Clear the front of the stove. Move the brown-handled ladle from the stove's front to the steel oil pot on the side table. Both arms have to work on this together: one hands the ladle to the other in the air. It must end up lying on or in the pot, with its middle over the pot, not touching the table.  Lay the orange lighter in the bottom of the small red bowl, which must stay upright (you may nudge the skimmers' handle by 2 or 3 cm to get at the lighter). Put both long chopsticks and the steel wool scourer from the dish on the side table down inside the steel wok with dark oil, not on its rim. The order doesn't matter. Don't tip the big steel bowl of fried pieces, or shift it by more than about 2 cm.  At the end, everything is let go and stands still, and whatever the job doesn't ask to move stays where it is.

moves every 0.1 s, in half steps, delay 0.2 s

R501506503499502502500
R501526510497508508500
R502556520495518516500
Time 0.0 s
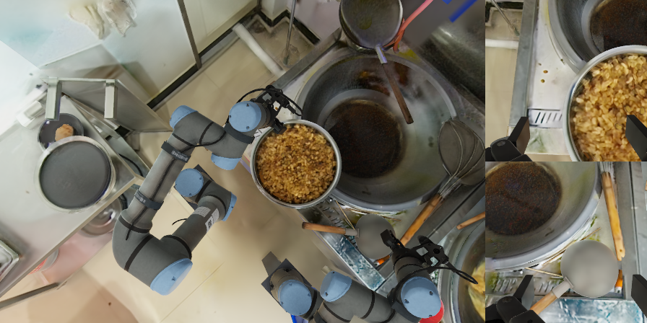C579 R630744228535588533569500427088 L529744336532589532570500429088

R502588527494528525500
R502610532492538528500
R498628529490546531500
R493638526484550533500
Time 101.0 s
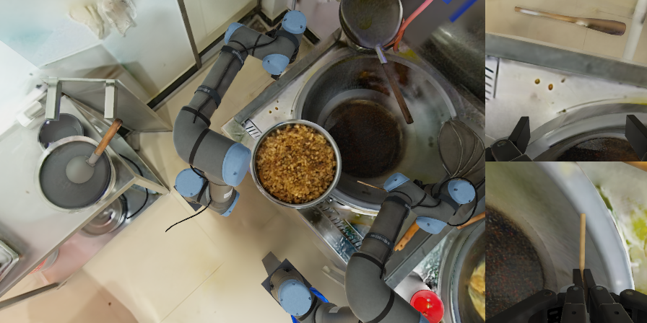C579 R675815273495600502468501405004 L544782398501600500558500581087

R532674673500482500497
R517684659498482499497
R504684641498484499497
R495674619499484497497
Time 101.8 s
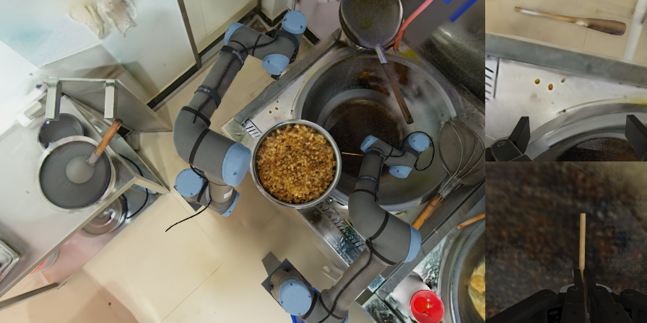C579 R682873326496600501488500401004 L544782398501600500558500581087

R500510504
hold
hold
hold
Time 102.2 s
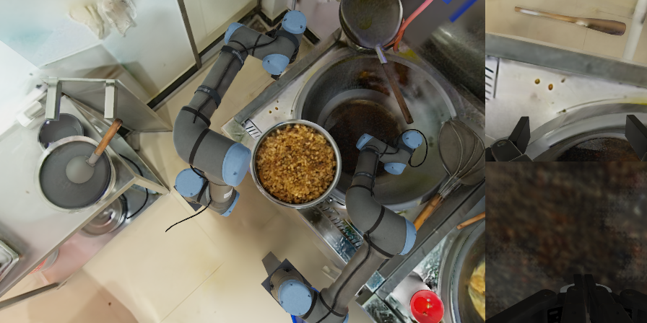C579 R681879330496600500490500401004 L544782398501600500558500581087

hold
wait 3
R500500500501498498521
R500500500501498498521
R498500499500498500520
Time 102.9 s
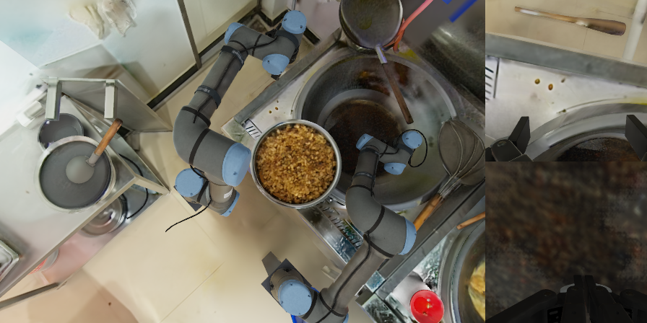C579 R681880329496600500490500401004 L544782398501600500558500581087

R499494502500500500507
R496468495498502499500
R494444487
R488420455499504494500
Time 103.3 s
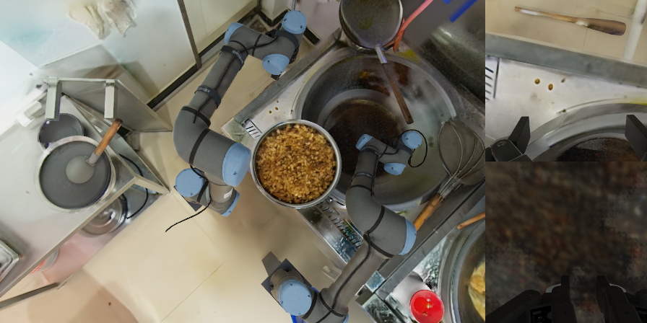C579 R681880329496600500490500400025 L544782398501600500558500581087

R480418429499504494500
R475416407499506494505
R475418404500506496506
R474422402500506496508
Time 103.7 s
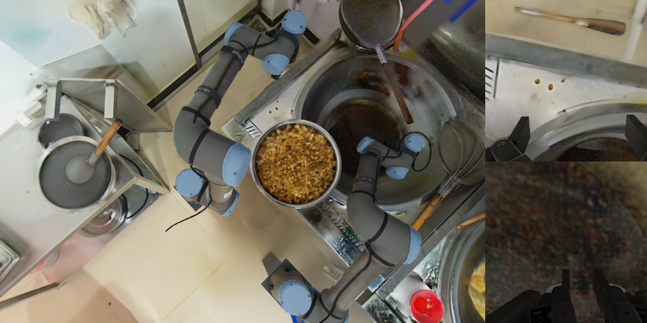C579 R678866321499600499488499401024 L544782398501600500558500581087

R474422402499504494500
R474420402499504494505
R474420402499506494500
R474422402499506494505
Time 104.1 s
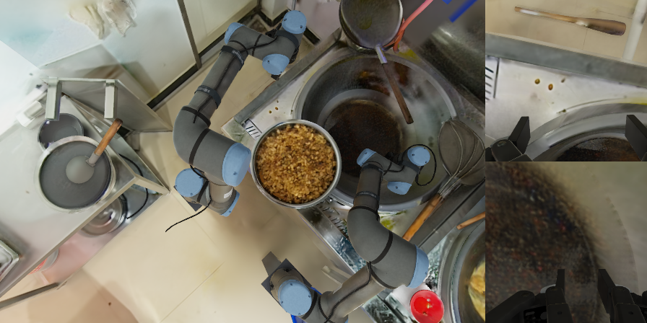C579 R673852303501600499485499401033 L544782398501600500558500581087

R475422404499506494500
R472422400499504494506
R472422400499506494500
R472422400499506494505
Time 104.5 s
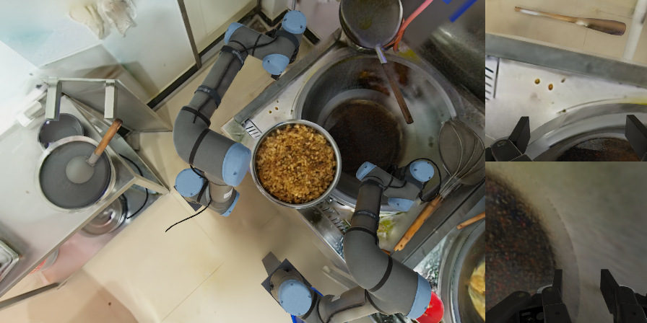C579 R668837285505600498481499402038 L544782398501600500558500581087

R474424402499506494500
R473426399499504494500
R472428398499504494500
R471430395499504494500
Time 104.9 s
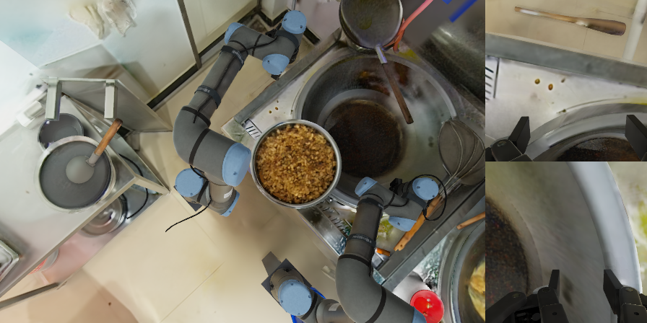C579 R663823267508600497478499403043 L544782398501600500558500581087

R471430395499506494500
R471432395499506494500
R469432394498506496500
R469434394498504496500
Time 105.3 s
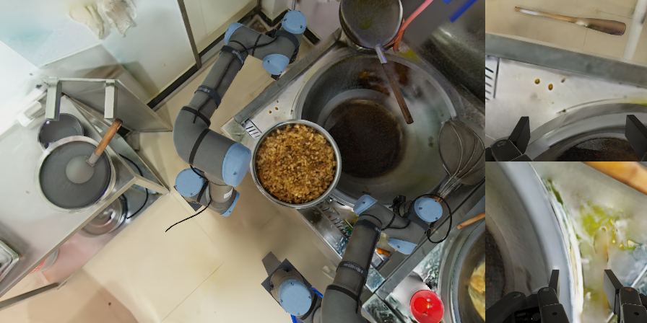C579 R658810249512599497475500403043 L544782398501600500558500581087

R470434392498504496500
R471434395499504494500
R473436396499506494500
R476446413500504496500
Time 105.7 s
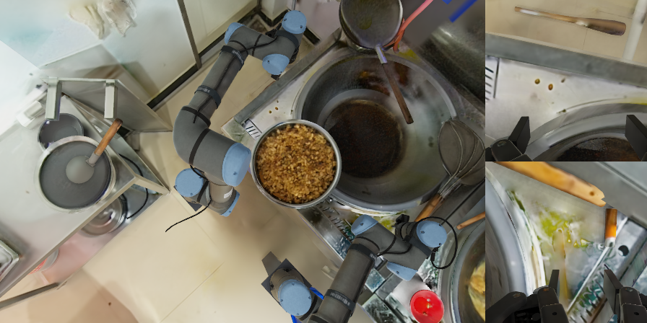C579 R652797230514599495472499404043 L544782398501600500558500581087

R480456426499504497500
R488478462
R494492482
hold
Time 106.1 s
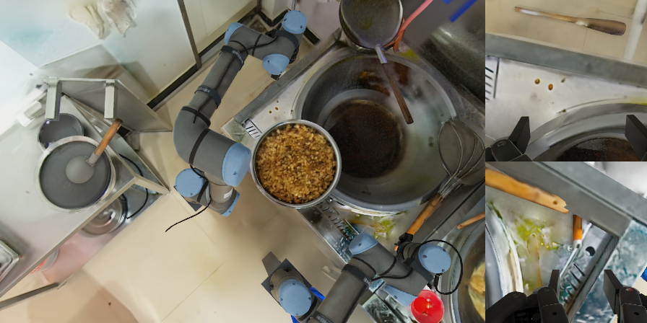C579 R648787215517598495469500405043 L544782398501600500558500581087

hold
R503512502
R513536506
R525570513
R532604513
